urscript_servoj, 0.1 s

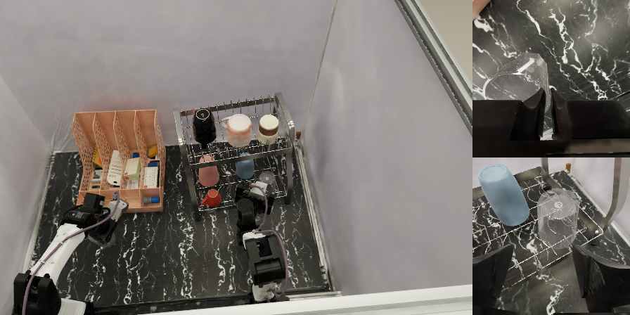R joints 8 89 28 48 30 10, 406 -326 127, 91 -37 -18, -39 -92 -6, 88. L joints -14 80 63 -53 6 21, 266 229 132, 31 -19 -93, -60 -80 -4, 6. Camera -320 -183 1419, 57 -5 -82, -8 -100 0
servoj([0.1401, 1.5455, 0.4970, 0.8345, 0.5244, 0.1755]) # right
rq_move(1) # right
servoj([-0.2369, 1.3894, 1.0939, -0.9320, 0.1058, 0.3702]) # left
rq_move(239) # left

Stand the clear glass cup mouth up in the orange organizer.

servoj([0.1156, 1.5941, 0.4931, 0.9057, 0.5391, 0.1078]) # right
servoj([-0.2193, 1.4032, 1.0752, -0.9603, 0.0819, 0.4063]) # left
rq_move(255) # left
